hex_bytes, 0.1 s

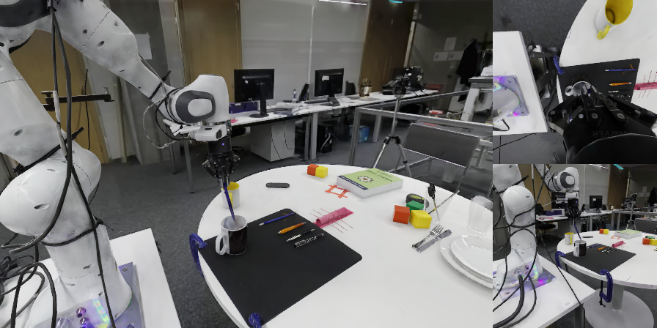R -87 360 750, 4 100 -2, 90 -3 43, 13. Camera 578, -1 36 93, 100 3 0

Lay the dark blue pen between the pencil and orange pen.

7FB8058017F87FB7FEFF1
